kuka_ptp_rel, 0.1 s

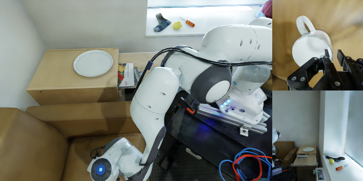R joints 55 77 14 -74 -33 145 30, 270 609 -118, 5 -5 -100, -82 57 -7, 27. Camera 112 624 761, 37 -47 -80, -79 -62 0

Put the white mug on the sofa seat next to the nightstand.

PTP_REL {A1 -0.17, A2 -1.17, A3 0.07, A4 -1.28, A5 -0.06, A6 0.04, A7 0.16}
GRIP(40.1)
